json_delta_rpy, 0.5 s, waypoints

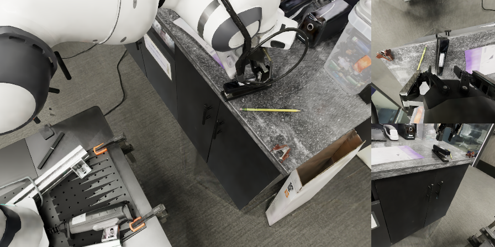R 768 58 91, 20 -3 -98, 14 99 0, 68. Camera 367 -263 706, 22 39 -89, 87 -49 0

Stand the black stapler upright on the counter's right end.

{"arm": {"position": {"x": 0.3, "y": 0.0, "z": -77.6}, "rotation": {"roll": -0.3, "pitch": -0.5, "yaw": -0.4}}}
